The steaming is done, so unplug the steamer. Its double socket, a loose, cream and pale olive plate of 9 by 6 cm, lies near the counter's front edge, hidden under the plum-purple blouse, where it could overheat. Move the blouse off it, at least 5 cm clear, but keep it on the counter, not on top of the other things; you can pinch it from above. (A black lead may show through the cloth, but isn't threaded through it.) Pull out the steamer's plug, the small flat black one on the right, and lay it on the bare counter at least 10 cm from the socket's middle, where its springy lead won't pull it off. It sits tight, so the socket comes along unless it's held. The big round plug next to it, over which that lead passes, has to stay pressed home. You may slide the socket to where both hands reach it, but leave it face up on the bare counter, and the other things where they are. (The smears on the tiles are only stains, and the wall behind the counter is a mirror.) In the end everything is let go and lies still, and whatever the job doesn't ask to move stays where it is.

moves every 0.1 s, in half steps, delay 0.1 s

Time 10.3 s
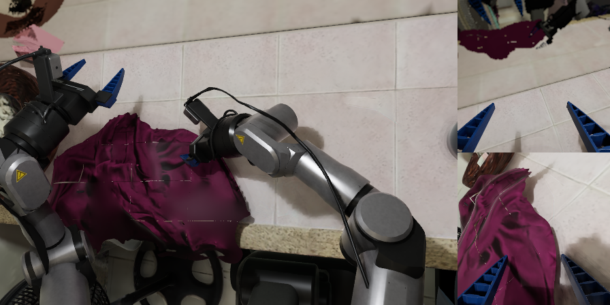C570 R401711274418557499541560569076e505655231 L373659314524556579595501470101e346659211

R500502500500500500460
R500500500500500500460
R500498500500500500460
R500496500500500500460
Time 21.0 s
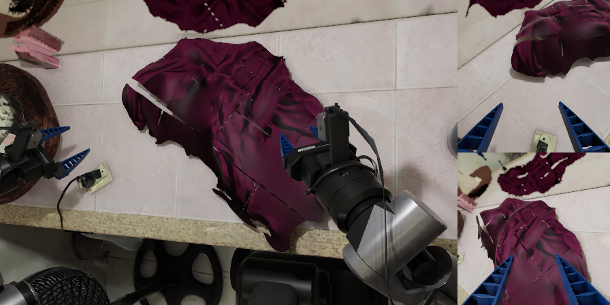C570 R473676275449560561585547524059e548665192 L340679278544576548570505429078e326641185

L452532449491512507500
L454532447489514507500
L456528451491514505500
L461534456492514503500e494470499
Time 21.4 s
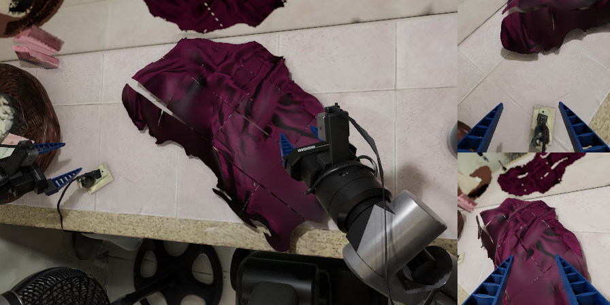C570 R473676275449560561585547524059e548665192 L331684267545580539562504421078e324635183

L465544460492512503500e494470499
L465548460491510505500
L481530474494506503500
L488524485498502502500
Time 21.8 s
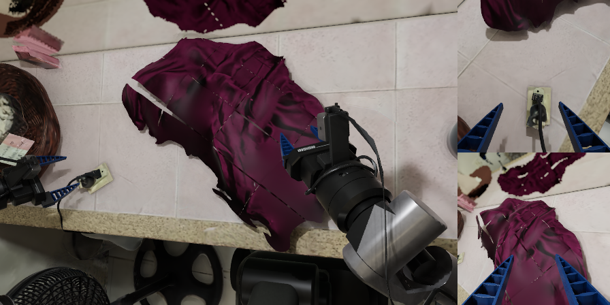C570 R473676275449560561585547524059e548665192 L324692260546583531554501416078e324631183

L490528485498504502500e498484498
L490532485e496478502
L488526485496502502500
L490520487
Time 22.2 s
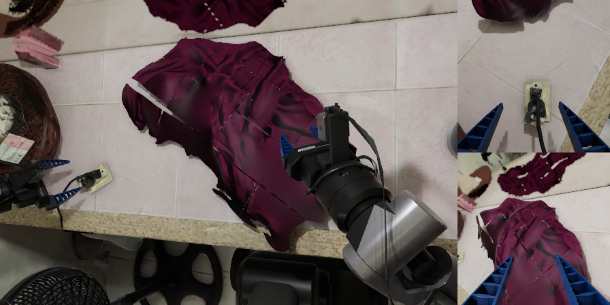C570 R473676275449560561585547524059e548665192 L322697257546584529552501415078e323629183

L495514493498502500500
L495514493e499484506
L495514494e499480506
L493516491498502502500
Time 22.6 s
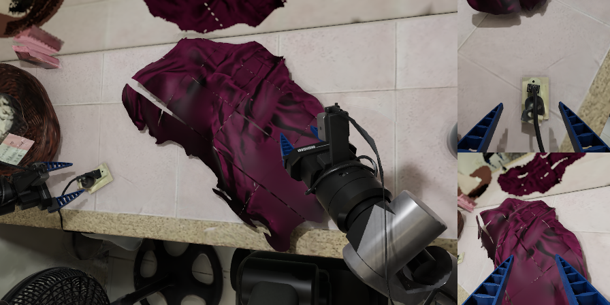C570 R473676275449560561585547524059e548665192 L321700256546584528551501414078e323628184

L495514491
L498506498
hold
hold
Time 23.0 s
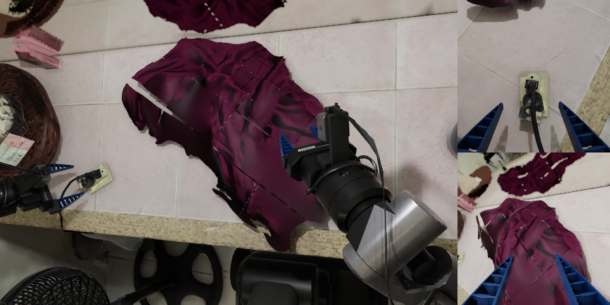C570 R473676275449560561585547524059e548665192 L320702255546585527550500413078e323628184

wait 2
L502502500e500498504
L511508505500502500500e501494508
L519514506500506498500e500488514
L523518507500508498500e500484520
L519520506e500480520
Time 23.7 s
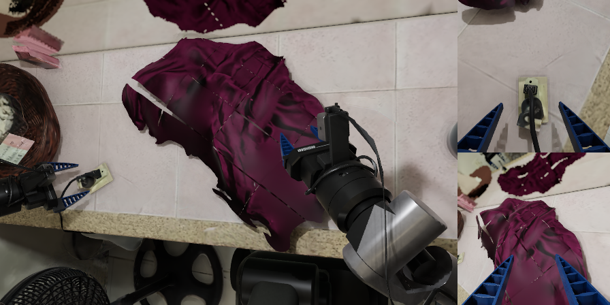C570 R473676275449560561585547524059e548665192 L323704255547584526548500412078e323626185

L512522503e502478516
L506522495e502480516
L497520492498498502500e501482512
L491514493e501484510
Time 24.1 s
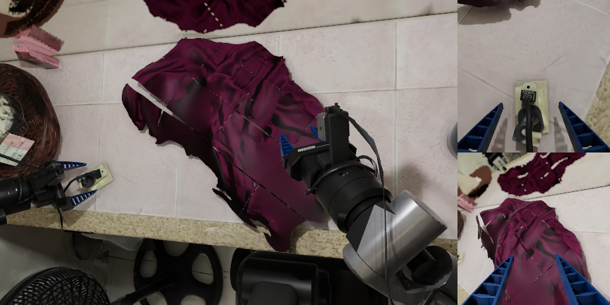C570 R473676275449560561585547524059e548665192 L325709256548584525547500412078e324622188

L493508495e501490508
L496502498e500496502
L498500502
hold
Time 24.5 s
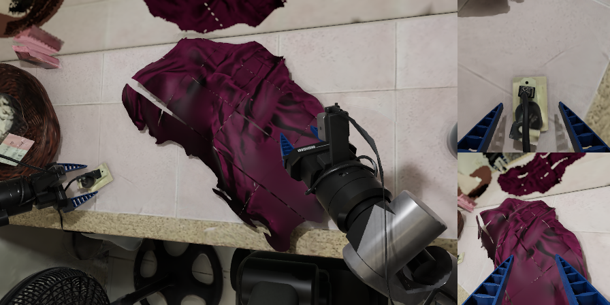C570 R473676275449560561585547524059e548665192 L324710255547585525547500412078e324621190

hold
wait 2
L502510502500498500500
L502518504
L504522502
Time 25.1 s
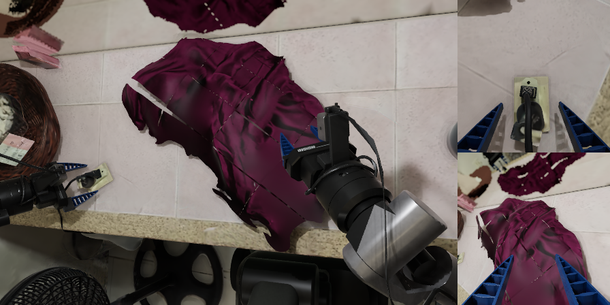C570 R473676275449560561585547524059e548665192 L324711255547585526548500412078e324621190

L502518502498498502500
L500512502
L502512500
L500514500
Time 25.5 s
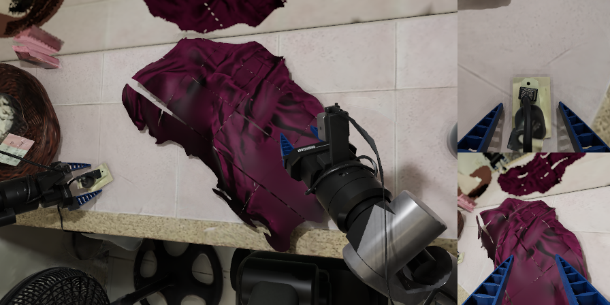C570 R473676275449560561585547524059e548665192 L325714256546585526549500413078e324623190

L500516498
L500512498
L500508498500500500463
L498504500500500500463
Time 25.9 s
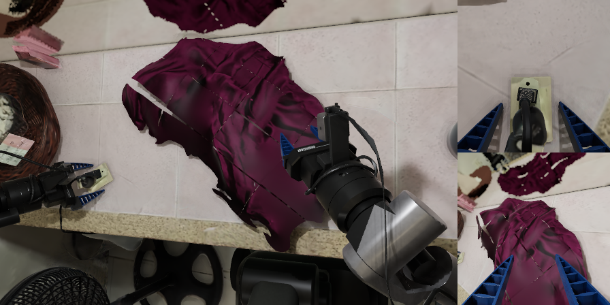C570 R473676275449560561585547524059e548665192 L325716256546585526549500413071e324625190

L498504498500500500477
L500504498500500500484
L500504498500500500484
L500504498500500500484
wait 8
L500498498500500500505
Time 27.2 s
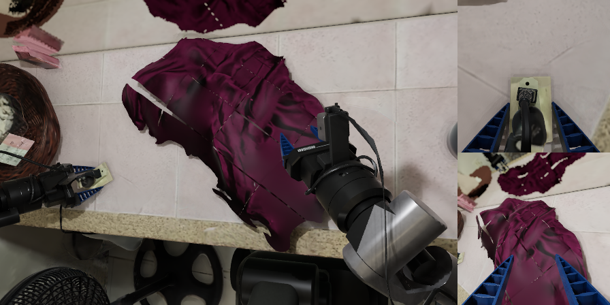C570 R473676275449560561585547524059e548665192 L325716256546585526549500413058e324625190

L500494498
L511496493502504498500
L523496491504508496500
L542498483503512492500
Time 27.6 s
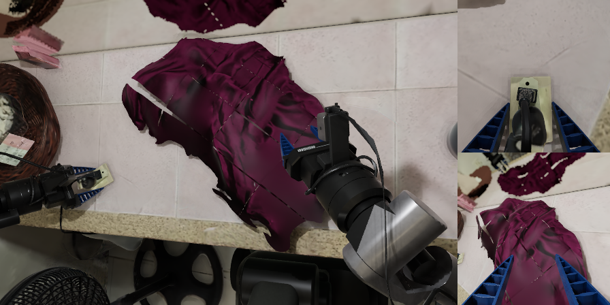C570 R473676275449560561585547524059e548665192 L326716255547584525547500412058e324624190

L554496480505516489500
L560498477505518487500
L560498477505516487500
L562500477504516485500
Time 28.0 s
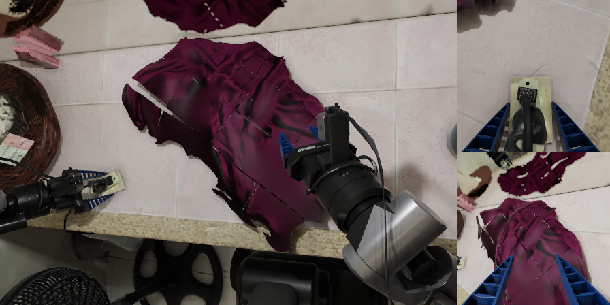C570 R473676275449560561585547524059e548665192 L337716251556580522537500407058e323624187

L562500475504518485500
L564500475502518486500
L563500473502518486500
L563502473502518486500
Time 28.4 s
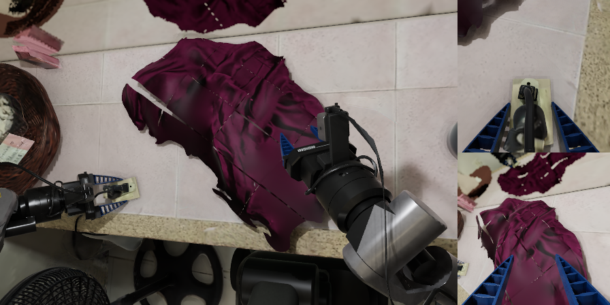C570 R473676275449560561585547524059e548665192 L349715247566573517525501403055e323625186

L563504471500516486500
L540504477499510492500
L532504478499510494500
L500500500500500500500
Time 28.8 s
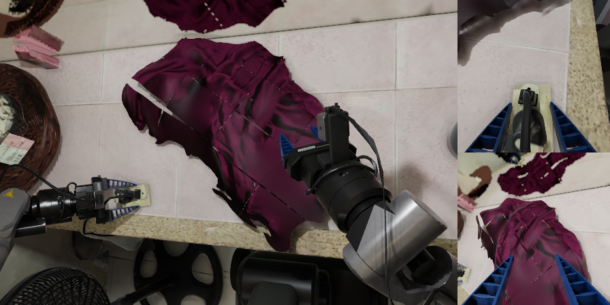C570 R473676275449560561585547524059e548665192 L359715243573568512516501401053e323627185

L500500500500500500500
hold
L502500498500502500514
hold
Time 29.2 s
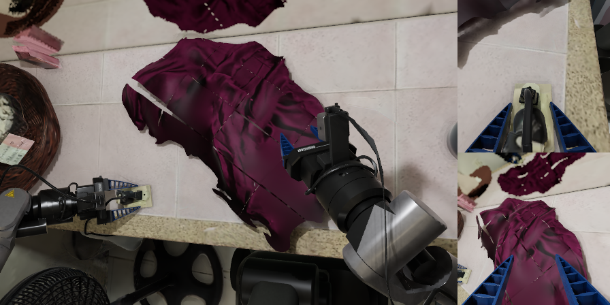C570 R473676275449560561585547524059e548665192 L360715243573567512515501401055e323627185

L502500500500500500494
L502500500500500500487
L502500500500500500492
hold
